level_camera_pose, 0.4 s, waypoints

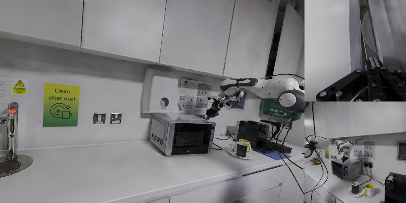R 453 204 1139, -54 82 -17, -29 1 96, 0. Camera 484, 1 10 99, 99 -12 0
R613551535446582483471501596000

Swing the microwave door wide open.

R613559535445582484471500596000
